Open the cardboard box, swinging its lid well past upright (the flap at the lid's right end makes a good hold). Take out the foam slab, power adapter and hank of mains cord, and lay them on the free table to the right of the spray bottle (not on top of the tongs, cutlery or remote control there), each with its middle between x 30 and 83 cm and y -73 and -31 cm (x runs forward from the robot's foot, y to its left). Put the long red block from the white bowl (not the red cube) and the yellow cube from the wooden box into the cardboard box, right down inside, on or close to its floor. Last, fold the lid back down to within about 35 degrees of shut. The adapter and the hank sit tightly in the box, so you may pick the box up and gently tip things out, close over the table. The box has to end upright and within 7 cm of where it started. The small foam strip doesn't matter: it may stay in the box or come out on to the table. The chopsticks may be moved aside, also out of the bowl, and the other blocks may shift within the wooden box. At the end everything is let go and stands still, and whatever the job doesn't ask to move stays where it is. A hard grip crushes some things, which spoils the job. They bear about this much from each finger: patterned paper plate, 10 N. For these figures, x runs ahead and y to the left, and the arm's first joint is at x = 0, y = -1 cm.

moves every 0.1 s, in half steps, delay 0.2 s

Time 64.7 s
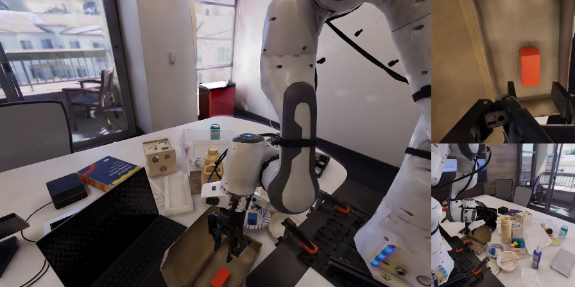C529 R513637342488598485566497425045e558476357

R611460639507556490500
R599466644507556490505
R588470651509556489500
R564478662509554489500
R545484671509552489500
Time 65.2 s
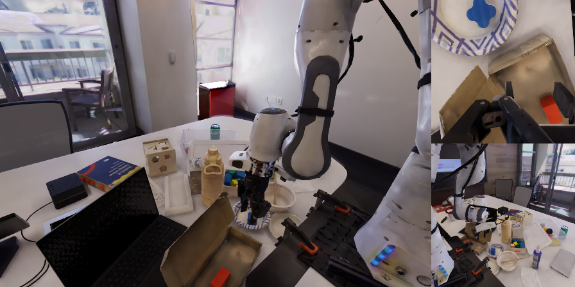C529 R533632370492599492536495407051e576468363

R513496678507550492500
R490508683507546492500
R468522682505544492500
R453536681503542492500
R441554672504538494500
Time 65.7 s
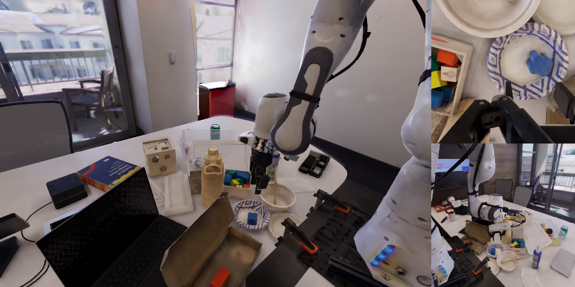C529 R540630398496600498510498401051e584468368

R434566665504534494500
R434574624502524496500
R434578588502516496500
R449560551502510498500e448568531
R464540530502506498500
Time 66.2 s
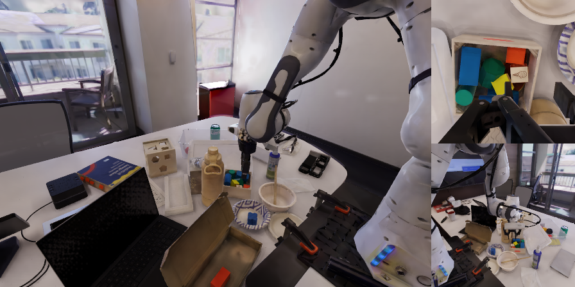C529 R532638427499600499490499401051e579479379

R479520519504504498500
R487506519
R493500518
R495500516
R495500512
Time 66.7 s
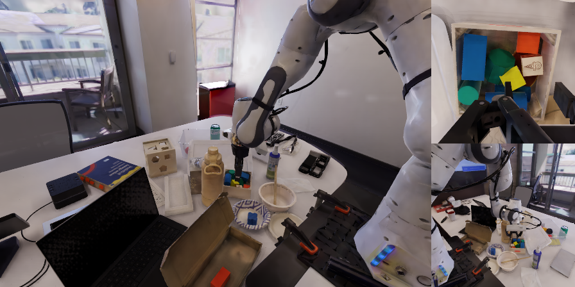C529 R528643429500600499488499401051e575485383

R494502506
R496502502
hold
hold
hold
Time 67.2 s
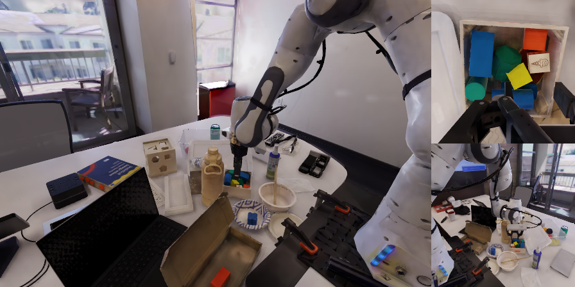C529 R527643431500600501488501401051e573486382

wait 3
R496522504
R495544510
R491558513
R485568515
R481562513
R477554512
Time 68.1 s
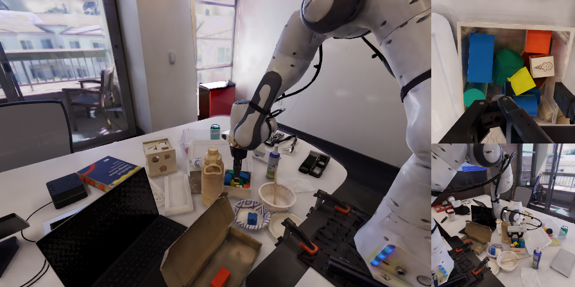C529 R527647431501600500487500401051e572489384

R481534511
R485518509
R491508509
R494502506
R496502506502500502460
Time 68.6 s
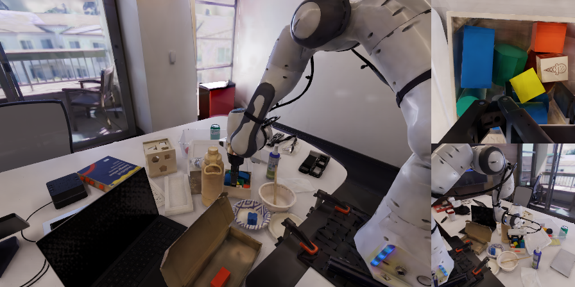C529 R525655432502600499487499401051e569496387

R496502504502500502460
R496502502502500502460
R498504498502500502463
R500504498502500502464
R500504496500500500464
